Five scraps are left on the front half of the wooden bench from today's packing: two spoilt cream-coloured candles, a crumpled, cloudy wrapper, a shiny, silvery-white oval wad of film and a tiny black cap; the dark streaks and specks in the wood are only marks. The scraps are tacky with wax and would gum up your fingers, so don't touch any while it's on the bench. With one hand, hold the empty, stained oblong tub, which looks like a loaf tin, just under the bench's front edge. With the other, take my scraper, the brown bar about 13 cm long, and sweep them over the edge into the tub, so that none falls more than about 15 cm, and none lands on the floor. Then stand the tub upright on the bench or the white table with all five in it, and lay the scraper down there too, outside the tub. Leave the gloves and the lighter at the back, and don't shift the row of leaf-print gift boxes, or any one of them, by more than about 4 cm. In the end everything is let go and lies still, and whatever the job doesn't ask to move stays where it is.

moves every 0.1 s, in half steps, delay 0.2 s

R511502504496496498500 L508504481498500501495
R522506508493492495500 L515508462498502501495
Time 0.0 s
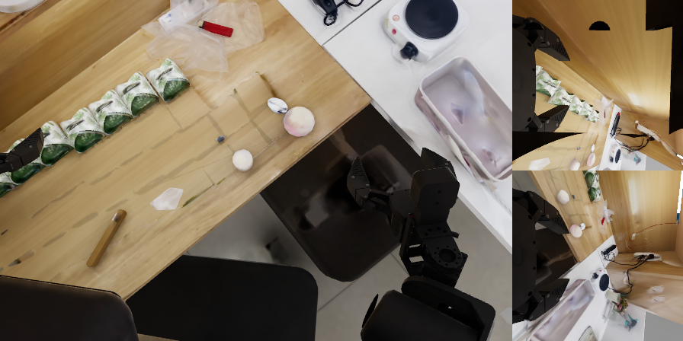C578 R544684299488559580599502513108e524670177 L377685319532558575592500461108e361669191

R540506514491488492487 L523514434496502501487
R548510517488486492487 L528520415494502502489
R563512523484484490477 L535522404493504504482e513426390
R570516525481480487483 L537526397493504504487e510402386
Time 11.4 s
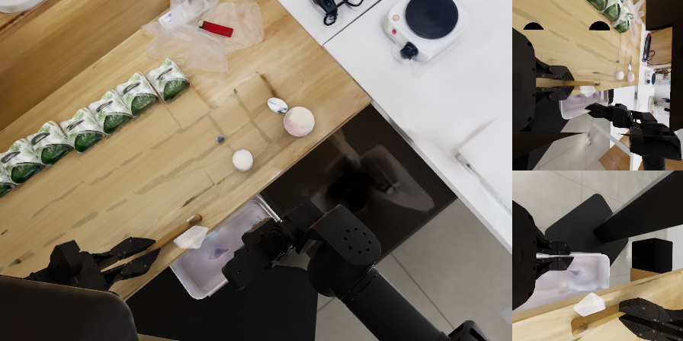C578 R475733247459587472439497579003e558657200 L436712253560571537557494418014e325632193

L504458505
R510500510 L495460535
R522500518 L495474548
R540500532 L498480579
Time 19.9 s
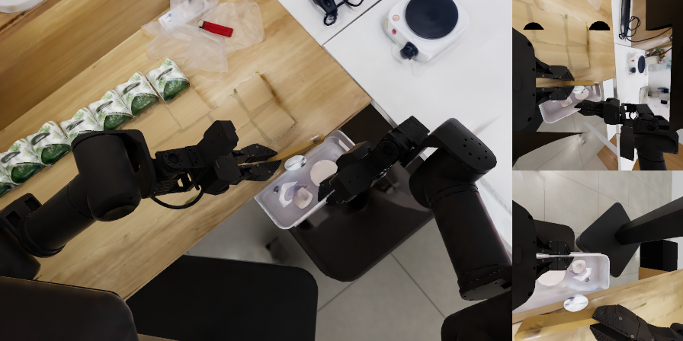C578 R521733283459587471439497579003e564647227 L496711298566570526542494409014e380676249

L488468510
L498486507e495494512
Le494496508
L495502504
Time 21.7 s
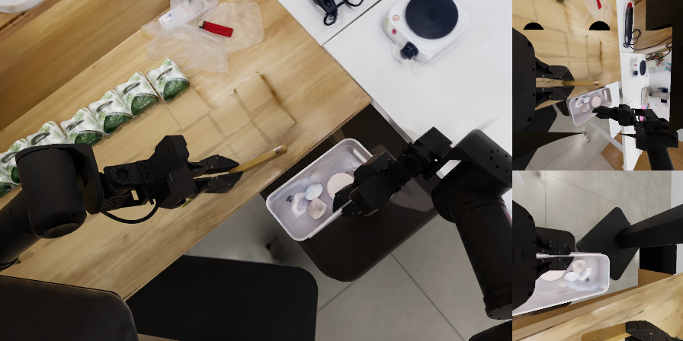C578 R528727277459587472439497579003e571639221 L470707294565571527542496409014e356669241

R510396500502502499498 L395502483504500502490
R507412502502504499498 L404502484
R496438514 L428508484
R486452530499502498498 L444514489501500502490
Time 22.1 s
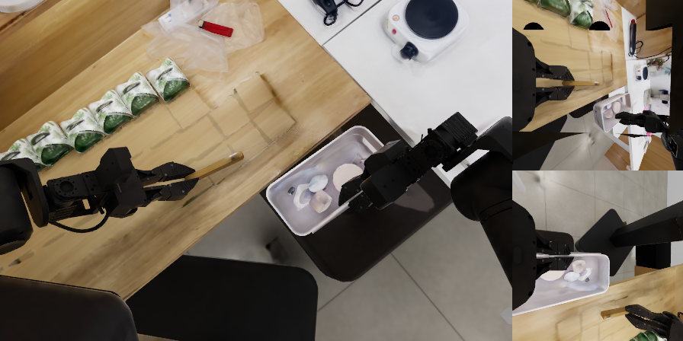C578 R529706277457587474442496581003e576630218 L449707291565570529541499409014e336657233

R465476552500504500498 L470524491
R454492569e476532553 L481534495
R437504591501504502498e460544577 L493524495
R433506607500506500498 L496512495
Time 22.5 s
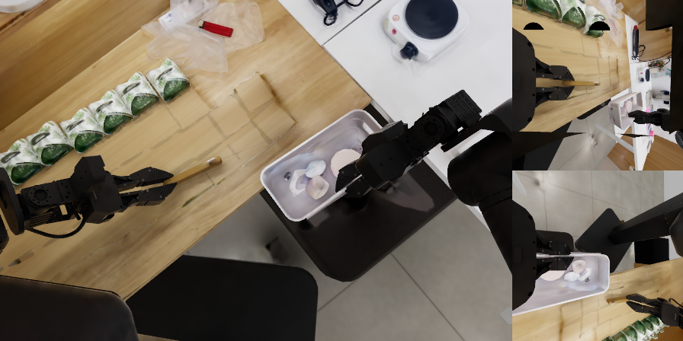C578 R524701286457587474444497583003e574631223 L441710290565570530541501409014e328648229

R429504605
R435504597500504500498
R453508572e458504568
R465510552500504500498e472490551
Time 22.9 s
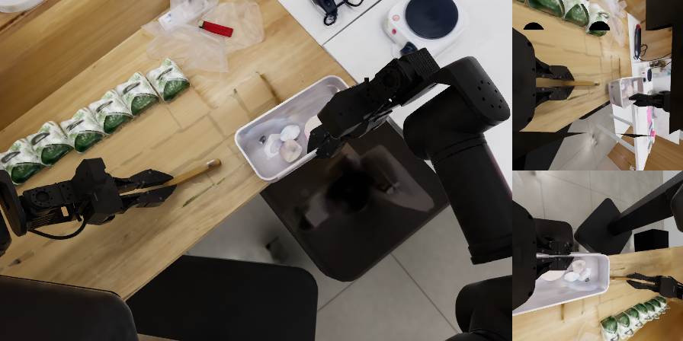C578 R511702306457587475447498585003e565639238 L441712289564571530541500409014e328648228

R486522527
R493532511
R498526501
R499512498
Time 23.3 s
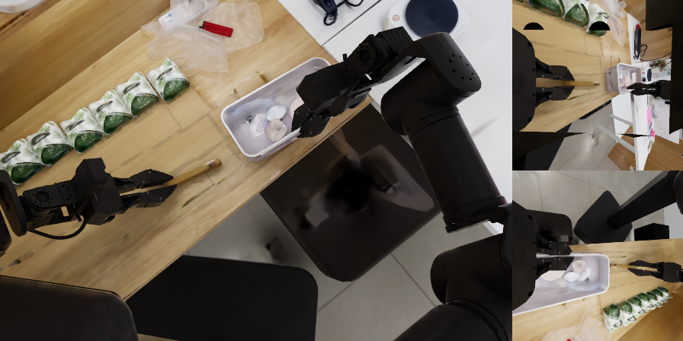C578 R507706313456587476448497585003e559639246 L441712289565570530541500409014e328648228

R500508497
R502508496
R502508496
R502508496
R502506496
R500506497
R500506497
R502506496
R502506496
R503506497
R503506497
R502506496
R502504496
